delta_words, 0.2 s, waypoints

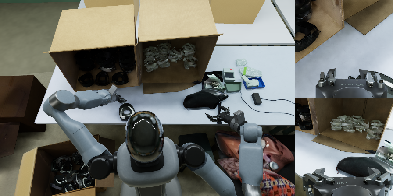R 394 1043 540, -38 57 73, 88 -3 48, 103. L -221 1227 747, 30 84 45, 78 6 -63, 59. Camera 1303, -2 85 52, 100 2 0

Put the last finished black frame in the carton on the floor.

L right 23 down 6 near 73 tipnear 4 cw 9 tipright 1 open 1
